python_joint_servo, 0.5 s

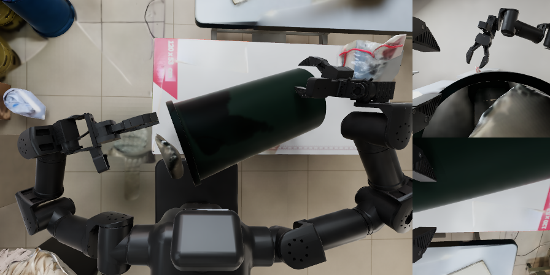R joints -76 -79 55 -113 -9 34 83, 507 -343 1058, 35 21 -91, 93 -1 36, 70. L joints -2 60 13 -117 2 -49 -44, 353 139 1102, 30 -94 -14, -4 13 -99, 65. Camera 296 21 1754, 0 -6 -100, 1 -100 6
right.servo_j([-1.332, -1.374, 0.961, -1.978, -0.162, 0.587, 1.442])
right.gripper.move(0.070)
left.servo_j([-0.031, 1.050, 0.219, -2.051, 0.038, -0.850, -0.759])
left.gripper.move(0.065)

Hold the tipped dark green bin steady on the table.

right.servo_j([-1.319, -1.563, 0.954, -2.093, -0.177, 0.373, 1.503])
right.gripper.move(0.108)
left.gripper.move(0.064)
